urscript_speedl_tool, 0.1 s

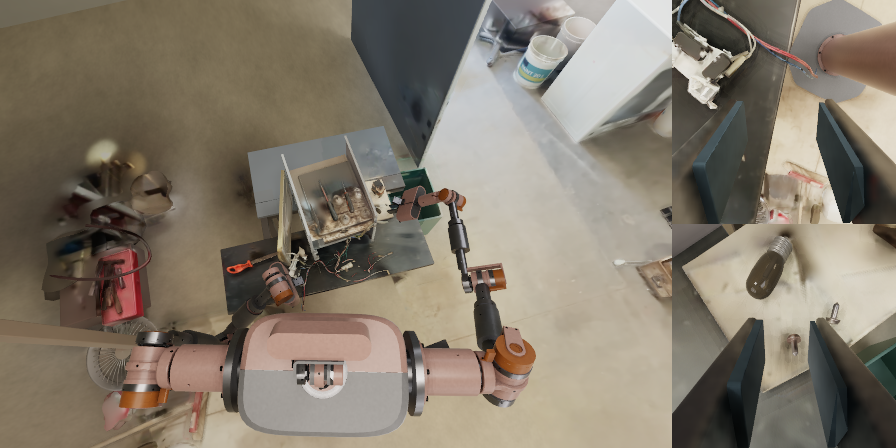R 226 1300 612, -54 82 20, 35 0 94, 20. L -178 1217 241, 8 100 3, 43 0 -90, 34. Camera 1353, -1 92 39, 100 1 0

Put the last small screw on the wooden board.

speedl(in_tool([-0.022, -0.043, -0.186, 0.00, 0.00, 0.00]), a=5) # right
rq_move(193) # right
speedl(in_tool([0.000, 0.000, 0.000, 0.00, 0.00, 0.00]), a=5) # left
rq_move(146) # left
